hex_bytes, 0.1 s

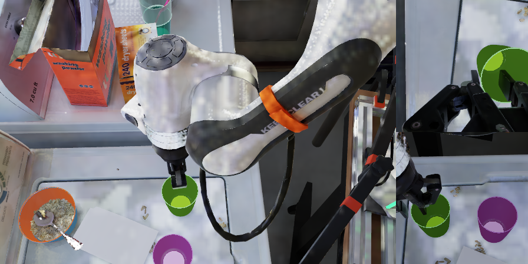R -42 709 283, 2 99 -11, 15 -11 -98, 28. Camera 800, 0 88 48, 100 0 0

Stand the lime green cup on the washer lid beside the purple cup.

802805787800800800A96
